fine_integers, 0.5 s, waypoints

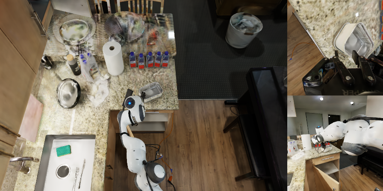R 824 224 104, 46 -26 -85, 75 -38 53, 38. Camera 105 257 1585, 46 -2 -89, -4 -100 1
82447,22403,10374,22458,13674,3744,3818

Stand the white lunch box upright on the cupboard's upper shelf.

85017,21740,7021,22202,14020,4143,3825
